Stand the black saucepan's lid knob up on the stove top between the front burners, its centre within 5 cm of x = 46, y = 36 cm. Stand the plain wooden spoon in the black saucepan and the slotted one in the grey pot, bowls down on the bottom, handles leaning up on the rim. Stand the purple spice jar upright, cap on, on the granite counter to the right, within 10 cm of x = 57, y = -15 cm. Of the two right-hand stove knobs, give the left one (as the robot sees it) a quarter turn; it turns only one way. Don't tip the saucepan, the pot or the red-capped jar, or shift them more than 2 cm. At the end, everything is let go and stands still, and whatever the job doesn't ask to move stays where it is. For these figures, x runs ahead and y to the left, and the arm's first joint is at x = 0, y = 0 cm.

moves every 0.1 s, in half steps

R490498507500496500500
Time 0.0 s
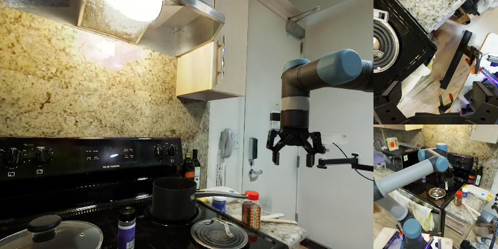C499 R580525392499600498599501490085

R460496527502488499500
R412496554504474499500
R347500580508460500500
R273510594510444499500
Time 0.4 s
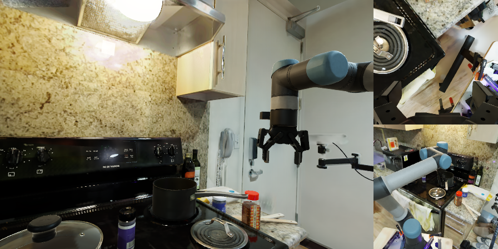C499 R571524398499600499600501499085

R301512575510452499500
R243530561511444501500
R300528537509458502500
R236550519509448502500
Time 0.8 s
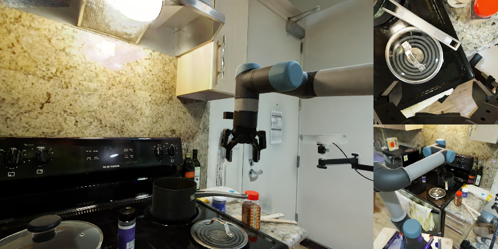C499 R543526406499600504598501521085

R293544506507460502500
R226568478509450502500
R286558475507462502500
R229584440509452503500
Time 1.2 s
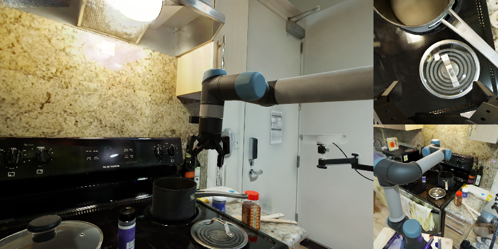C499 R515532406497600507592501539085

R291568444507464502500
R251590408507456504500
R312572423505466503500
R290588394505462503500
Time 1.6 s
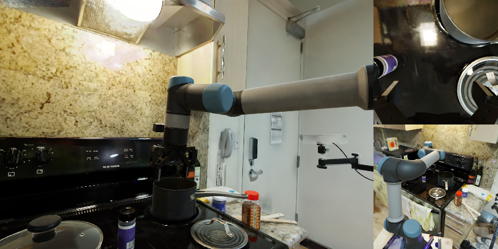C499 R487541397494599509584500553085

R299592381505464503500
R327584389505468503500
R376564414502478501500
R424542443502486501500
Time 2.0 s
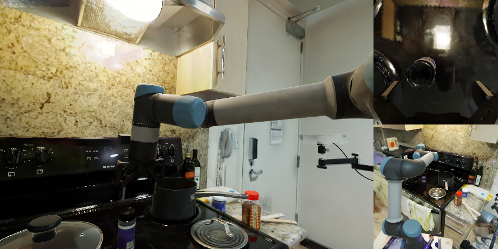C499 R467550385491599510577500564085

R459526468502492499500
R481516485
R491510492
R497508497
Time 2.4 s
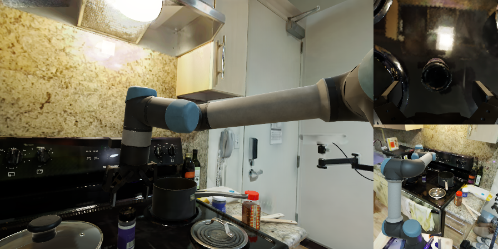C499 R463552382491599511575500566085

R498506499
hold
hold
hold
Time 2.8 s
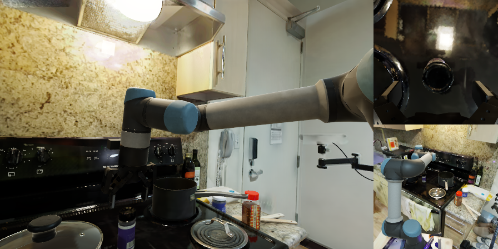C499 R463553382491599511575500566085

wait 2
R497534505
R493604511
R493640512
R495626512
R498592509
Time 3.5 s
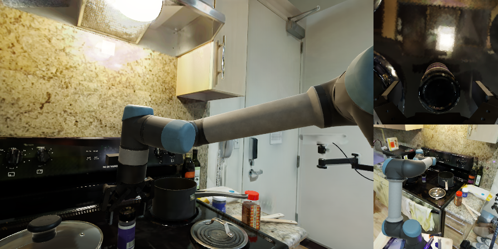C499 R462565383491599511575500566085

R502554506
R503528503
R502512501
hold
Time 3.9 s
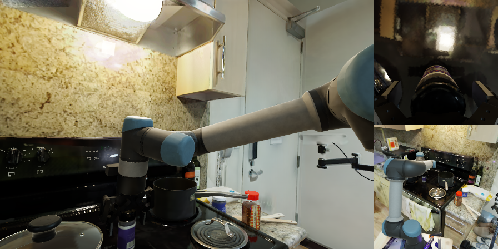C499 R462571384491599511575500566085

R502494499
R500490500
R500490500
R500490500
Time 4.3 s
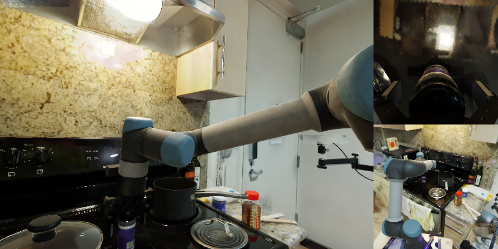C499 R462572384491599510575500566085

R500490500
R500492500
R498494501
R498494501
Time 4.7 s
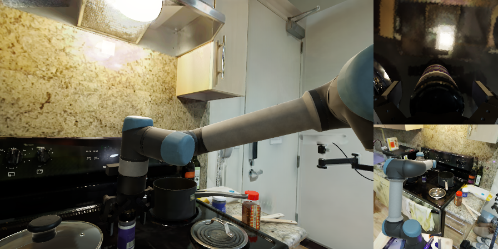C499 R462571384491599510575500566085

hold
hold
hold
hold
hold
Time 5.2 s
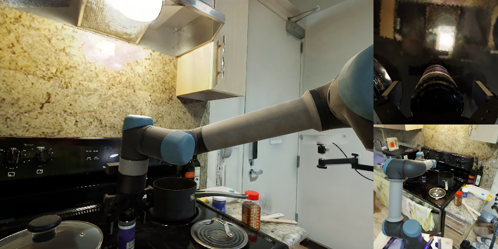C499 R462570384491599511575500566085

R499502498500500500460
R499502498500500500460
R499502498500500500460
hold
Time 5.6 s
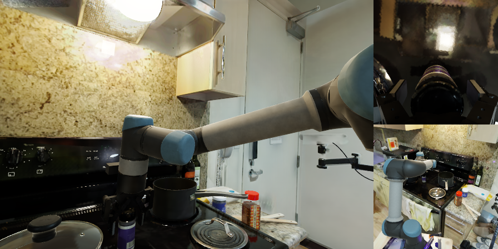C499 R462570384491599511575500566065

R502502499500500500460
R502502499500500500460
R502502499500500500460
R502502499500500500460
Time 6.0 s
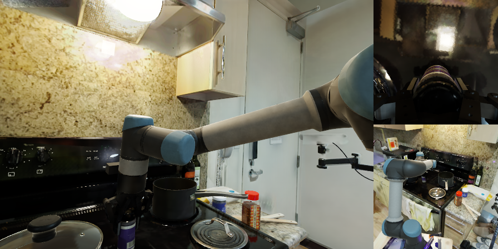C499 R462570384491599511575500566043

R502502499498500501460
R502502499498500501460
R500502500500500500460
hold
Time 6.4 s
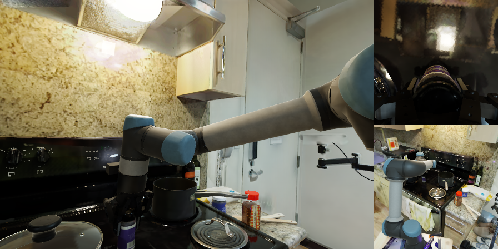C499 R462570384490599511575500566043

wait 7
R521474523
R582408578
R668326635
R657336624
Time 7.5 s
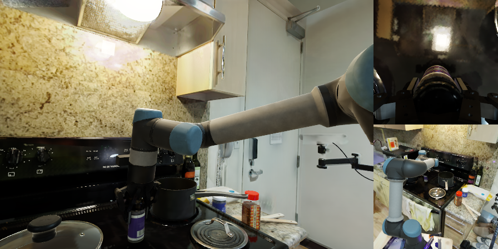C499 R470562392491599511575500566043

R629368595
R672340600
R707322596
R681346579
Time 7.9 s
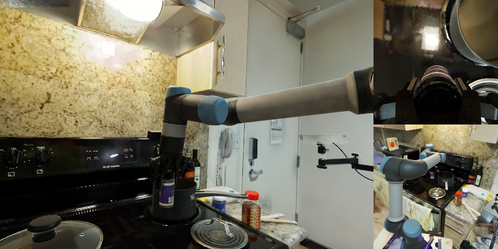C499 R490544405491599511575500566043

R665364561
R611408535
R570442518
R540466509
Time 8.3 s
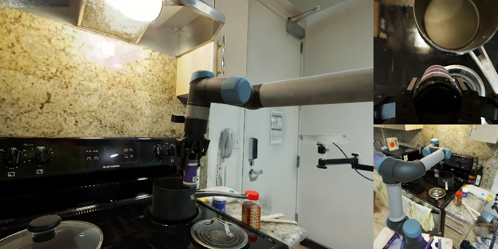C499 R505531410491599511575500566043

R521480502
R511486501
R506490500
R504492499
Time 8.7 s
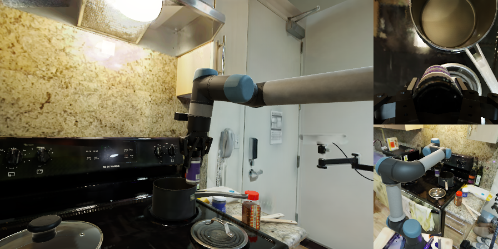C499 R507530411491599511575500566043

R502494499
hold
hold
hold
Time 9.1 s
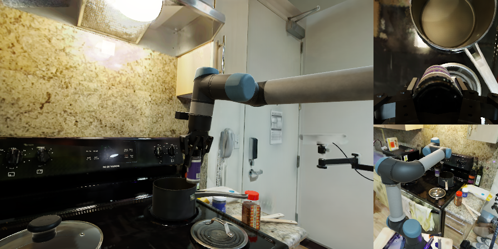C499 R507529411490599511575500566043

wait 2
R514506525
R557516585500504500490
R620530662500506500490
R691546731499510498490
R668542698499510498490
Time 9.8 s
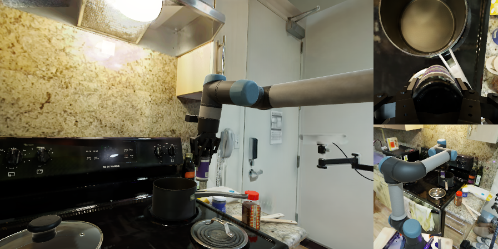C499 R519531427491599511577500564043

R708548711498510499490
R658538651498508501490
R674540648498508501490
R653534619498506501490
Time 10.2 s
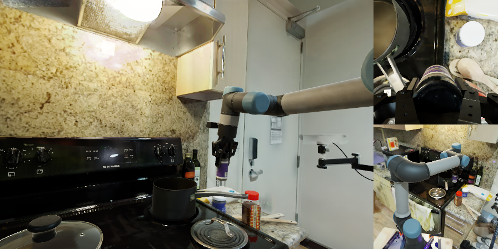C499 R540536448491599511579500561043

R616528586
R577520556
R543514531
R522510516
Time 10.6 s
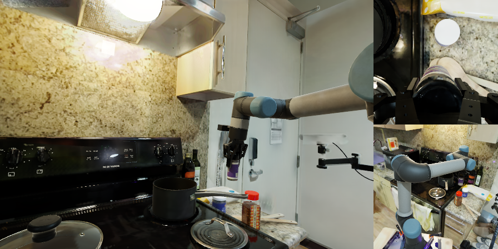C499 R552538456491599511580500560043

R509508508
R504508505
R501508504
R501506502
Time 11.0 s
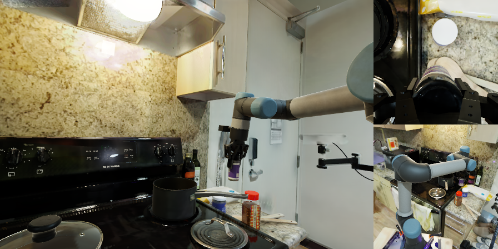C499 R553538457491599511580500560043

hold
hold
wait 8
R504524520
R522588565
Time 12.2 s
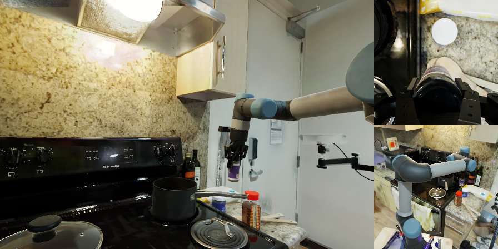C499 R553540457491599511580501560043

R548674619500502500490
R548664609
R571720631
R558670595
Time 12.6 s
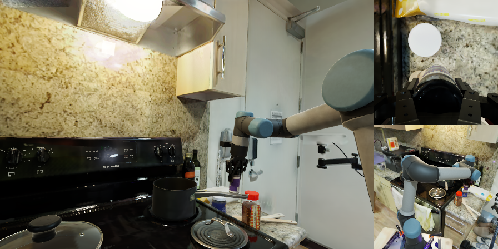C499 R558559471491599511580500560043

R571694598
R567672578
R553632557
R536590535
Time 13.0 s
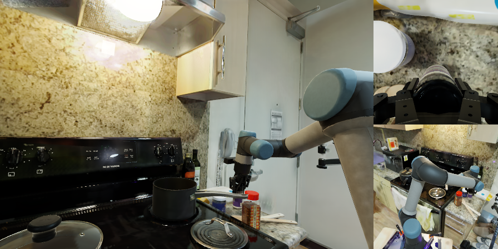C499 R565579480491599511580500560043

R522552518
R511528509
R507514504
R505508503
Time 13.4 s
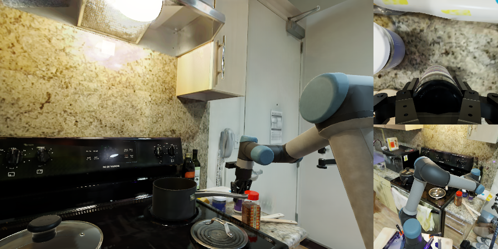C499 R567583482491599511580500560043

R502504501
R502502501
hold
hold
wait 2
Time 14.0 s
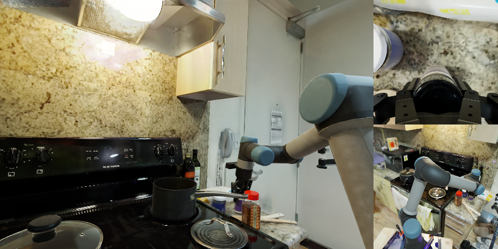C499 R567584482491599511580501560043

R500498500500500500535
R500498500500500500535
R500488500500500500535
R500480500500500500535
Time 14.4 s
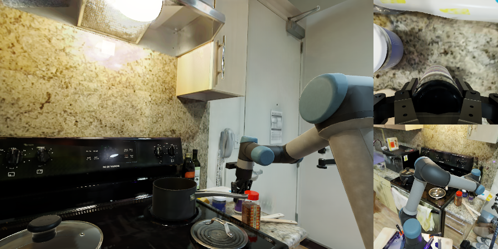C499 R567584482491599510580501560053

R500480500502500499532
R498482501502500499517
R498484501
R498486501
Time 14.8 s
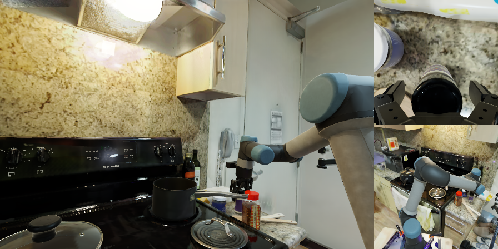C499 R568583482492599510580501560078

R498488501
R498488501
R498490501
R498492501
R498494501
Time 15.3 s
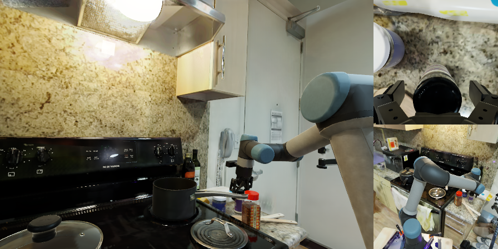C499 R568582482492599511580500560078

hold
hold
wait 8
R508470485
R524400449
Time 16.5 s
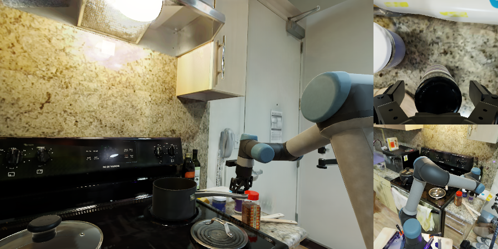C499 R567580482492599511580500560078

R541334408
R545320394
R538356411
R525406438
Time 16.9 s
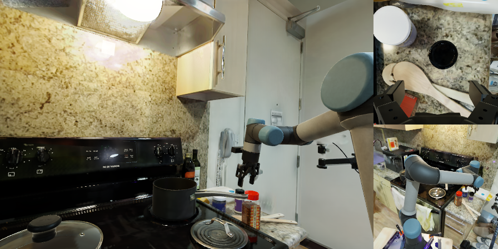C499 R572561471492599511580500560078

R516448462
R509476481
R505488490
R503496495
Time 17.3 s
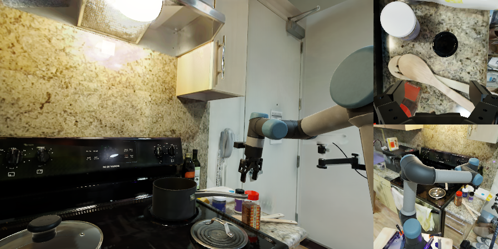C499 R573557468492599511580500560078

R503498497
hold
hold
hold
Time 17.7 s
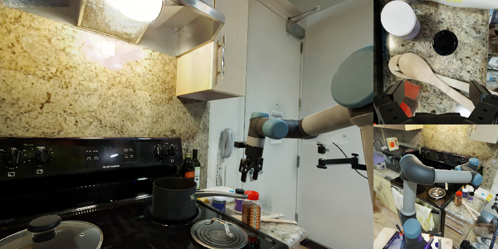C499 R574556468492599511580500560078

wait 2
R487500500
R457496496502496499500
R409488488502492499500
R348480473502486501500
R286474454504480501500
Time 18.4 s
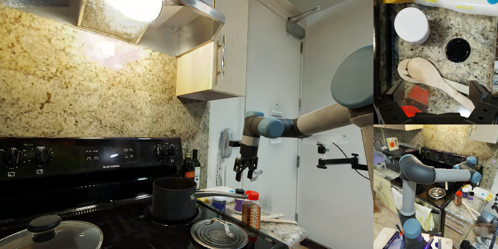C499 R564555466491599512579500562078

R228466423504474501500
R275474432504478501500
R240470401504474501500
R307478420502480501500
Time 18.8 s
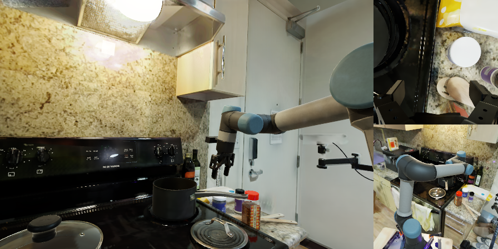C499 R535551458489599513572499569078

R262472382502476501500
R319480404502482501500
R266474355502476501500
R320480383502482501500
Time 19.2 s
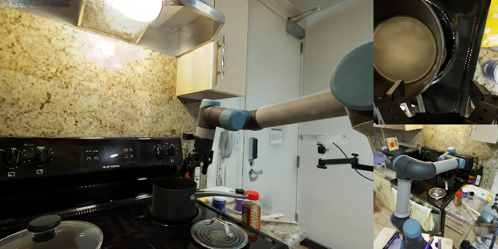C499 R510548445488598513566498575078

R272474326503476503500
R326480360503482503500
R285476300503476503500
R335482341503482503500
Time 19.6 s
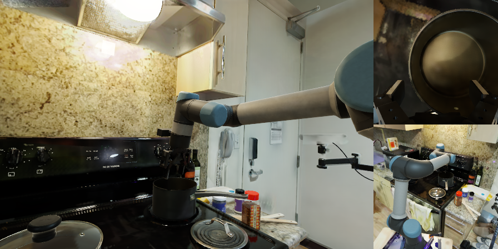C499 R487545426485598513559498581078

R304476279501476504500
R351484326501482504500
R328478268501476504500
R372484317501482504500
